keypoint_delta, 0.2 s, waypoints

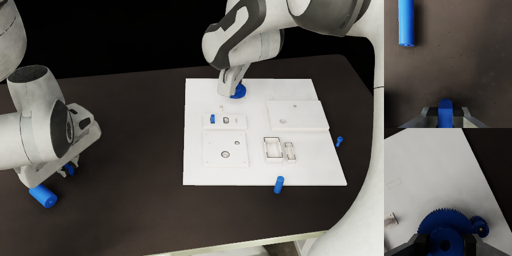R 123 671 784, 0 100 0, 44 0 90, 33. L -292 691 511, 1 100 -1, 63 0 78, 12. Camera 716, 0 73 68, 100 0 0

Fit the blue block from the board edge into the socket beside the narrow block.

R500509500505500510496500491 L500500500492500491508500509
